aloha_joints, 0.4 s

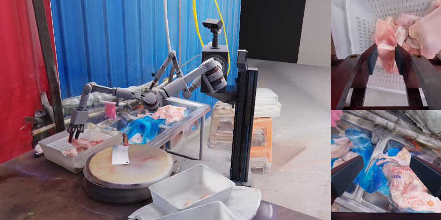R joints 131 -94 -90 -118 -5 128 -2, 542 -271 188, 52 0 -86, 0 -100 -1, 78. L joints -149 -62 127 -49 -38 79 27, 825 626 129, 31 10 -95, -50 -83 -25, 28. Torso joints 572. Base. Head 41 34. Camera 67 2235 929, 13 -93 -34, -99 -14 0
[-2.606, -1.084, 2.218, -0.848, -0.665, 1.375, 0.480, 0.36, 2.289, -1.644, -1.565, -2.063, -0.090, 2.238, -0.042, 1.00, 0.572, 0.000, 0.000, 0.000, 0.716, 0.598]

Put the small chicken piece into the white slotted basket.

[-2.580, -1.118, 2.222, -0.768, -0.650, 1.286, 0.499, 0.00, 2.289, -1.644, -1.565, -2.063, -0.090, 2.238, -0.042, 1.00, 0.572, 0.000, 0.000, 0.000, 0.714, 0.598]
